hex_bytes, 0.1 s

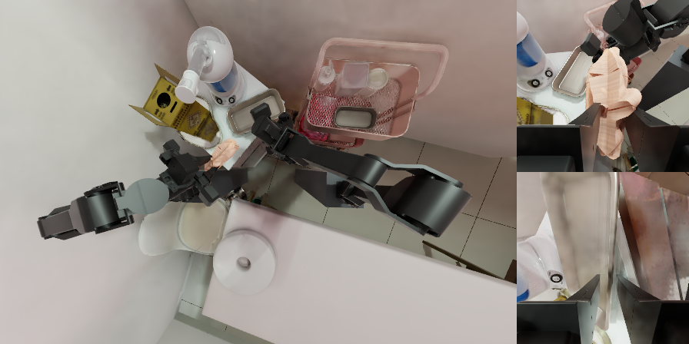R -57 575 164, -44 71 54, 28 69 -67, 18. L -170 395 15, 57 67 48, 65 -1 -76, 18. Camera 709, -11 99 -4, 99 11 0

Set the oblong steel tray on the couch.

8077F58067FF7EF7EEFFF800800800800800800FFF
